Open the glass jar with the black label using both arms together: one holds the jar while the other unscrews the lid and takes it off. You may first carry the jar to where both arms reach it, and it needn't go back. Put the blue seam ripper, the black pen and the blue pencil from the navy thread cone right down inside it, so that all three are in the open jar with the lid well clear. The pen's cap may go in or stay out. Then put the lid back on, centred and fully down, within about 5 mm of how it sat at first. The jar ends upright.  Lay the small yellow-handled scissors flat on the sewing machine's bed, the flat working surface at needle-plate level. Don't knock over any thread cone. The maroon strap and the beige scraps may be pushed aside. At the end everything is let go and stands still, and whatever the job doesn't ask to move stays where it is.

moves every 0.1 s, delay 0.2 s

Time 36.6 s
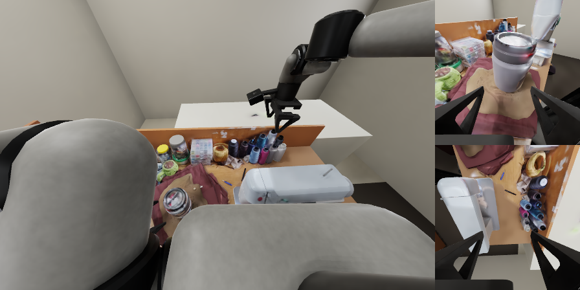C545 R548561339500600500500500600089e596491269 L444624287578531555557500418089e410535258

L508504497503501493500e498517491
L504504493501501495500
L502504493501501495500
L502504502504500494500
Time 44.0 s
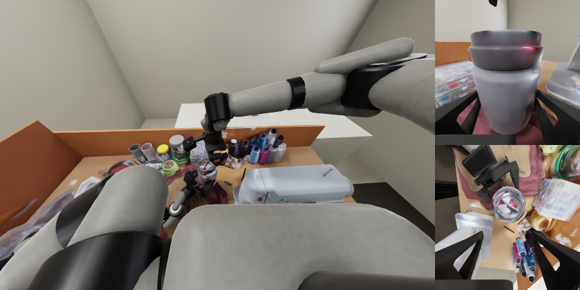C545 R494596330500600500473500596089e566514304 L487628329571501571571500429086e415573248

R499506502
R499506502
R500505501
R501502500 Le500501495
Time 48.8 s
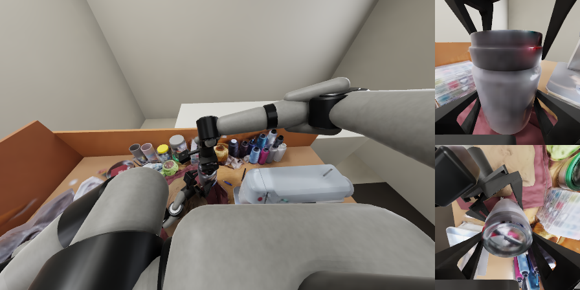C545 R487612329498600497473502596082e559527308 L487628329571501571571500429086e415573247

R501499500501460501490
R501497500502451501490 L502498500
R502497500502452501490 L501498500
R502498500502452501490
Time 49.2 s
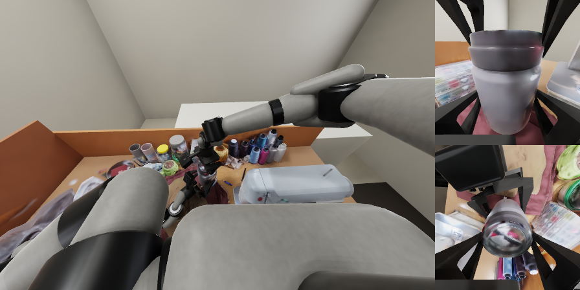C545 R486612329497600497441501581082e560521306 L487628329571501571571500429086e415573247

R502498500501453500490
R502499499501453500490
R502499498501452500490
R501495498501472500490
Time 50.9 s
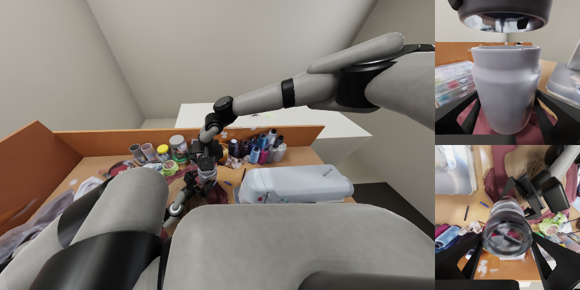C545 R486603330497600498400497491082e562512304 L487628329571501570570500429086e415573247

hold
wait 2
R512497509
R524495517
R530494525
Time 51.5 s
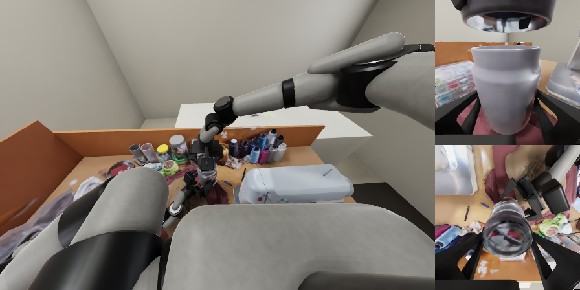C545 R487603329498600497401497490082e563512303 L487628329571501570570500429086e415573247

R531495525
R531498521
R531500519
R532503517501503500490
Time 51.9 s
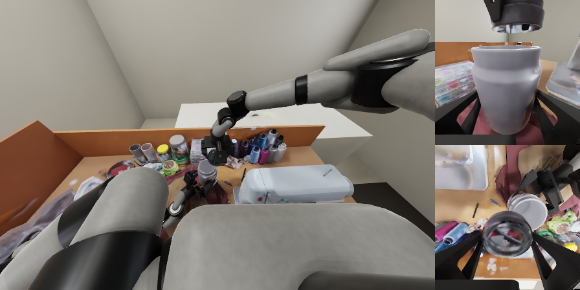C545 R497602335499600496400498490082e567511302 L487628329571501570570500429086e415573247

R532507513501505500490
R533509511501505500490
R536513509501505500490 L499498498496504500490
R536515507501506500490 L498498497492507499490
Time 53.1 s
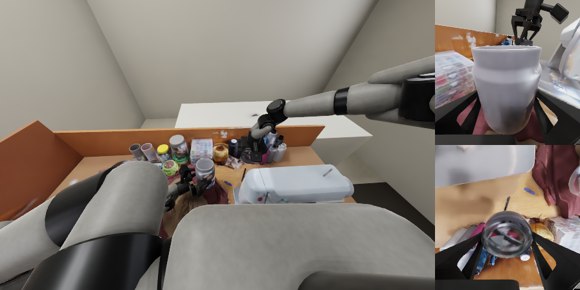C545 R538615346499600499400499509082e585514294 L485627327584513553554483418086e409561252

R534521503500506499490 L498497496491510499490
R531521502500505499490 L498497495491509500490
R526526502500504499490 L497497495491509500490
R523530503501503500490 L497497495491509499490
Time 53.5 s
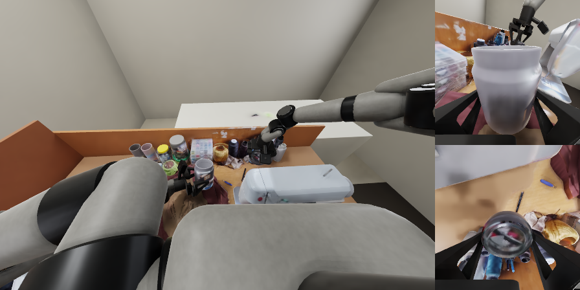C545 R551622348500600500401500517082e589518293 L483626326590518540543472414086e408555254

R518532502500502500490 L497498495491509499490
R510533501 L496498496491509500490
R502535502 L496496497491509500490
R496534502 L495496499492509499490
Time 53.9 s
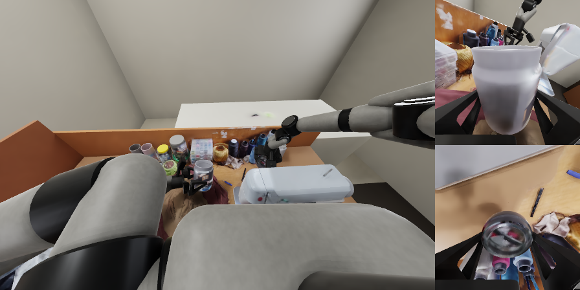C545 R562634348501600499402502522082e590525294 L482625323594521526532461414086e407552256

R495521503 L496497500495505499490
R496517504 L498498499495504500490
R496517507 L500497497494505499490
R496518505 L499496498495505499490
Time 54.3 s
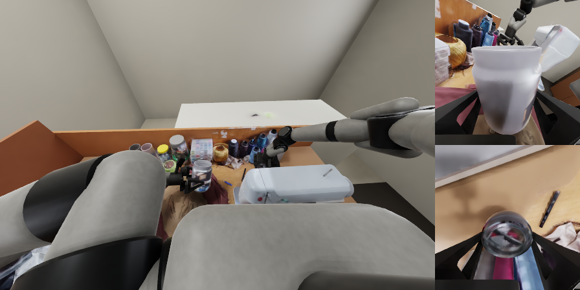C545 R563645347501600498402502521082e588533296 L480625323596523515524454415086e407550257

R495516501 L498496500496504499490
R495512504 L499497500496503499490
R496509506 L499497500496502499490
R496507505 L500498500497502499490
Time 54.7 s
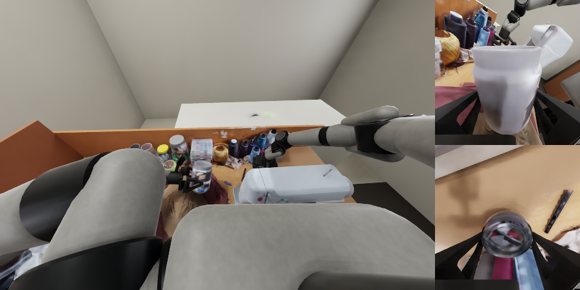C545 R563652347501600498402502521082e586538298 L480624322597523508519449416086e407550258

R496506504 L499498500498502499490
R496505505 L500497500498502499490
R496502505 L498497498494506499490
R496500505 L496496497490509499490
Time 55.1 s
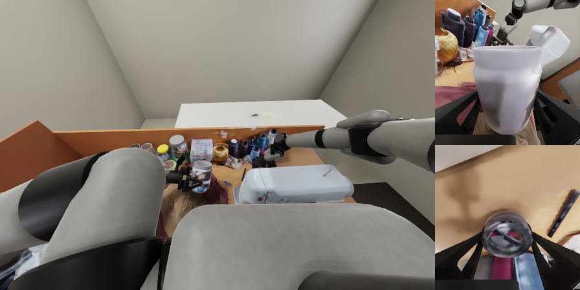C545 R563655347501600498402502521082e585540298 L480624322597523505517447417086e407550259

R496499505 L496495498491508499490
R496499505 L499495499496505499490
R497499505 L500498499
R497499505
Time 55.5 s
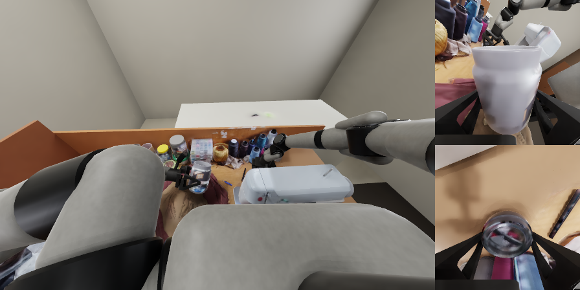C545 R563656347501600498402502521082e585541298 L479623321597522494509439422086e408550260

R498499503
R499499501
hold
hold
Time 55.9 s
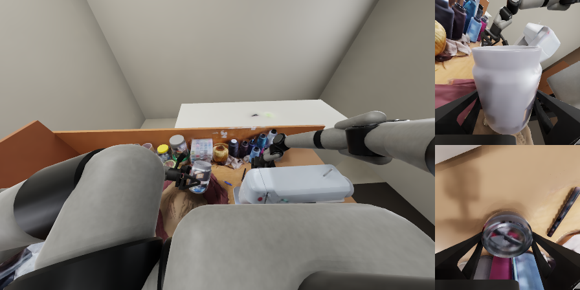C545 R562656348501600499402501521082e585541298 L479623320597522493508438422086e408551261

hold
hold
R499500500
R500503500
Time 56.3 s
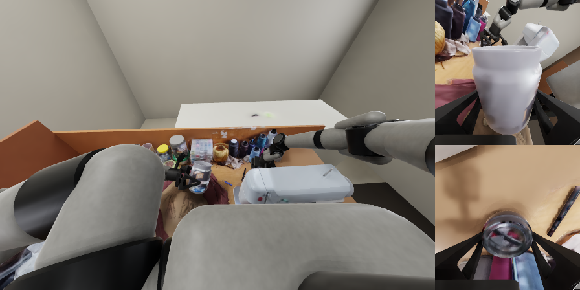C545 R562656349501600500402501521082e584541298 L479623320597522493508438422086e408551261

R499506500
R499506500
R499504500
R498502500
R499501500
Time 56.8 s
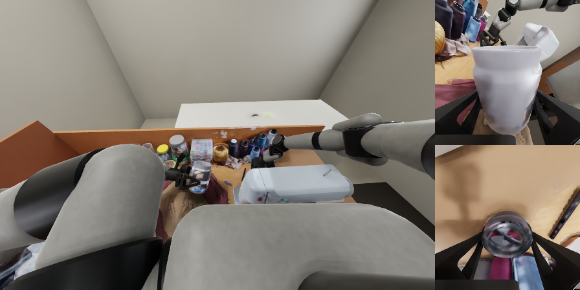C545 R562657349501600500402501521082e584542299 L479623320597522492508438422086e408551261

R500500500
R500499500
R499498499
R500498500
R501498500
R501498500
R501498500
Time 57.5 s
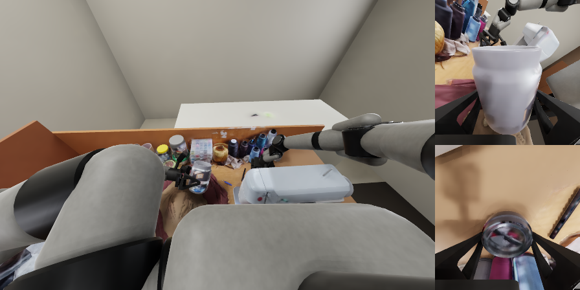C545 R562657349500600500402500521082e584542299 L479623320597522492508438422086e408551261

R500500500
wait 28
R499499500500500500514
R499499500500500500508
R499499500500500500507
hold
hold
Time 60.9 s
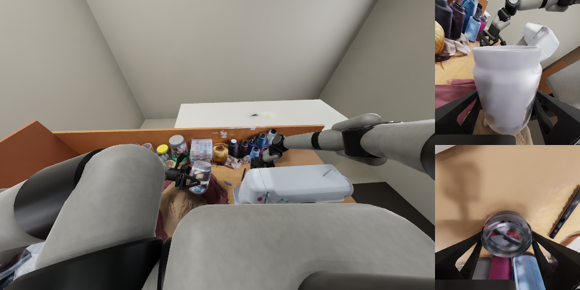C545 R562657349501600500402501521087e584542299 L479623320597522492508438422086e408551261

hold
hold
R499477495
R497454491
R500439503
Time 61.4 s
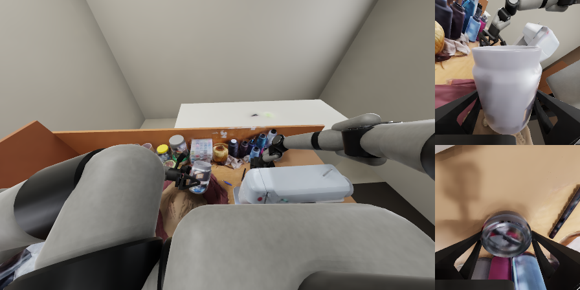C545 R561657348500600499402500521088e584540298 L479623320597522492508438422086e408551261

R505437514503501499500
R502440513
R496442510
R494449519505501498500
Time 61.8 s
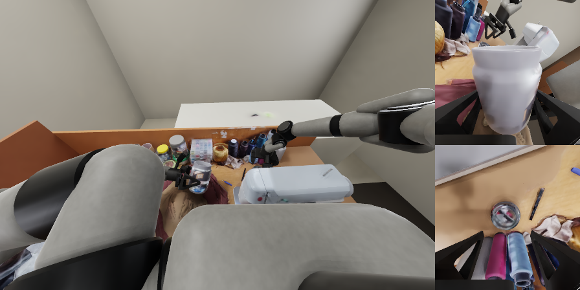C545 R558635349500600500402500521088e589526295 L479623320597522492508438422086e408551261

R493454527509502498500
R491465532513503497500
R491474535517504496500
R494485522512502498500
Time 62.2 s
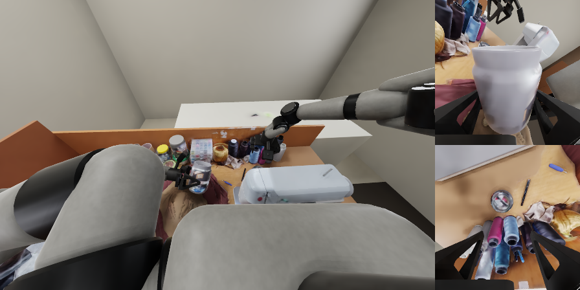C545 R556619354502600504402501521088e589517293 L479623320597522492508438422086e408551261

R495490520510501498500
R496491525511502497500
R492492523511501497500
R492493516508500498500
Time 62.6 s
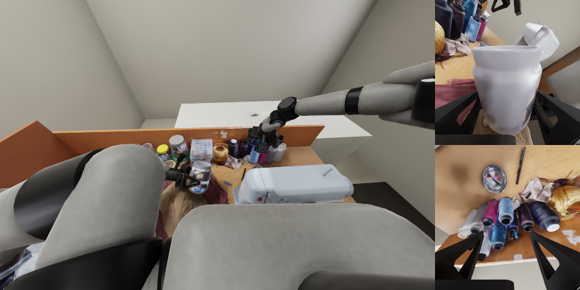C545 R553612366507597524404500527088e588514293 L479623320597522492508438422086e408551261

R496498513505500498500
R500502512504501498500
R500503512504501499500
R500503509503500499500
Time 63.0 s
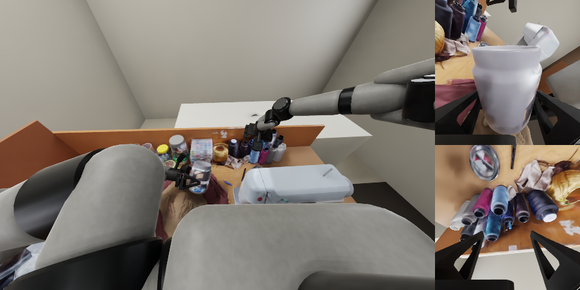C545 R550611372509594532404500528088e586514294 L479623320597522492508438422086e408551261

R499502509503500499500
R498501509503500500500
R498501509503500500500
R498500510504500500500
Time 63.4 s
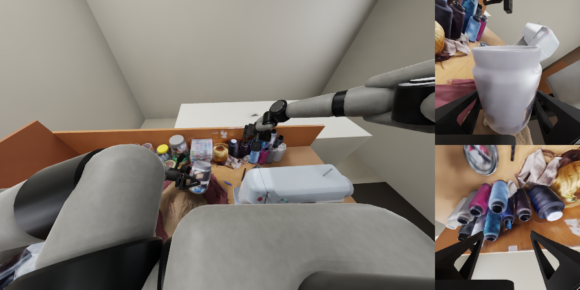C545 R551613375511593535404501529088e585516296 L479623320597522492508438422086e408551261

R497498507503500500500
R497497504
R499497503
R499497503
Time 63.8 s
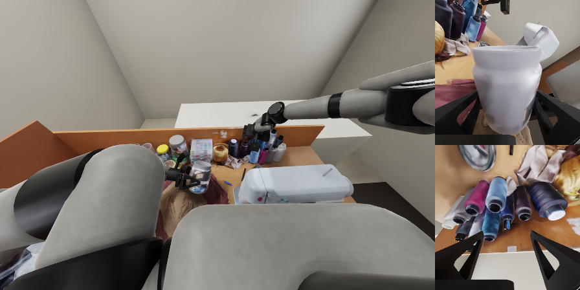C545 R550614377512592537404501529088e584518297 L479623320597522492508438422086e408551261

R500497503
R499497503
R499497502
R499498501
hold
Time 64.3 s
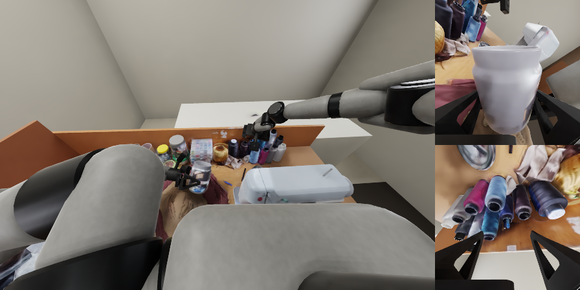C545 R550614377512592538404501529088e584518297 L479623320597522492508438422086e408551261

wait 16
R500499500500500500460
R500499500500500500460
R501499500500500500460
R500499500500500500469
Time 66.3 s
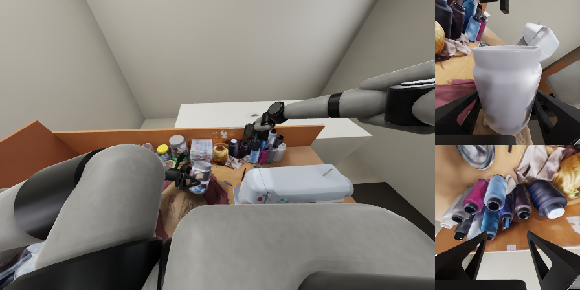C545 R550614378512592538404500529065e584518297 L479623320597522492508438422086e408551261

R500499500500500500485
R501499500500500500495
hold
hold
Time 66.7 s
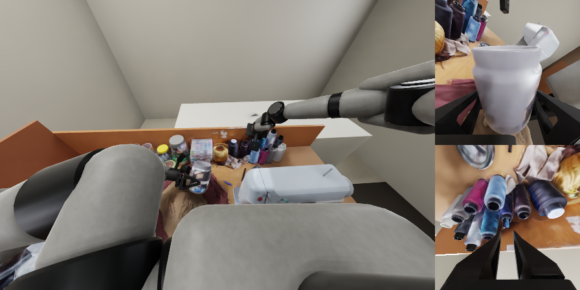C545 R550614378512592538404500529023e584518297 L479623320597522492508438422086e408551261

hold
R501505504
R501511507
R500515507
R498514504
R498510503
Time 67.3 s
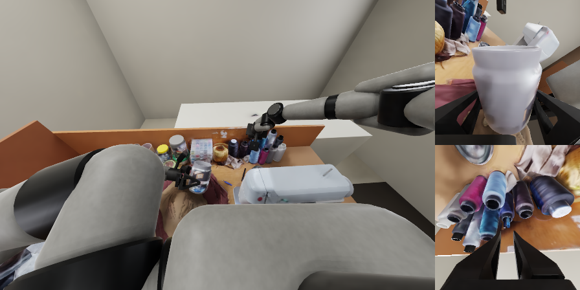C545 R551616380512591539405500530023e583520298 L479623320597522492508438422086e408551261

R499506501
R499505500
R499505500
R499507501
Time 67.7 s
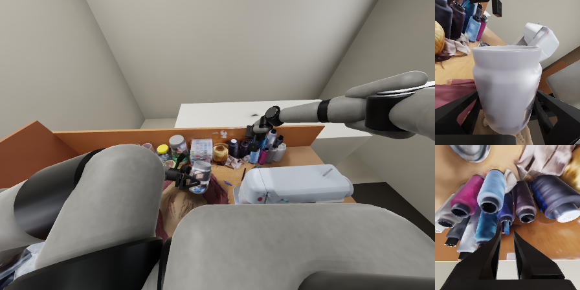C545 R551620382512591539405500530023e581523299 L479623320597522492508438422086e408551261

R499507501
R499507501
R499504500
R499501499
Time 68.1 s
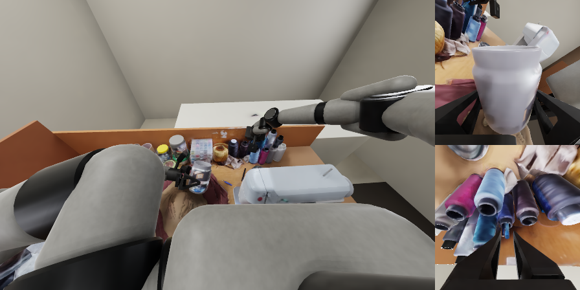C545 R552622383512591539405500530023e581525300 L479623320597522492508438422086e408551261

R498499498
R498499498
hold
hold
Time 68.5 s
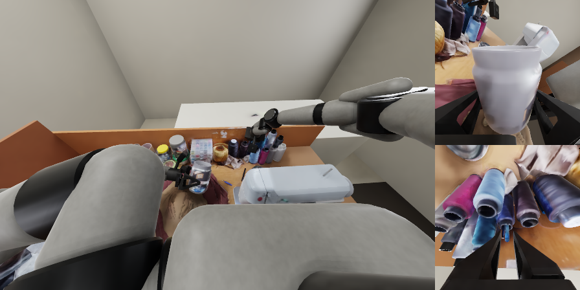C545 R552623383512591539405500530023e580526301 L479623320597522492508438422086e408551261

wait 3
R500499500500500500477
R500499500500500500477
R500499500500500500490
R500499500500500500494
